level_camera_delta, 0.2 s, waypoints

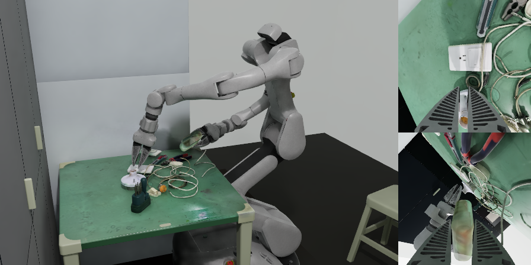R -33 742 1906, -65 2 -76, 54 71 -45, 49. L -290 795 1748, -31 95 0, 94 31 -15, 18. Camera 877, 0 34 94, 100 0 0

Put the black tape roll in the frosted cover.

R500500500500500500490 L495521501500500500501
